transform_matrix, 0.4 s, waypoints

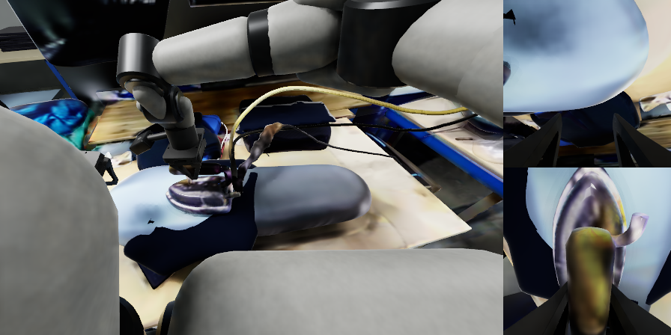R 372 195 226, -3 -2 -100, 100 0 -3, 30. L 357 413 214, 33 -4 -94, 9 100 -1, 45. Base. Camera 62 58 571, 68 0 -73, -1 -100 -1
right matrix: 0.002 0.999 -0.034 0.372 1.000 -0.003 -0.015 0.195 -0.015 -0.034 -0.999 0.226; gripper: 0.030
left matrix: -0.938 0.092 0.335 0.357 0.084 0.996 -0.039 0.413 -0.337 -0.008 -0.941 0.214; gripper: 0.045
base: 0.000 0.000 0.000

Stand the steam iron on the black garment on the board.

right matrix: -0.004 1.000 -0.030 0.374 1.000 0.004 -0.010 0.196 -0.009 -0.030 -1.000 0.226; gripper: 0.058
left matrix: -0.938 0.091 0.334 0.357 0.082 0.996 -0.039 0.413 -0.336 -0.009 -0.942 0.214
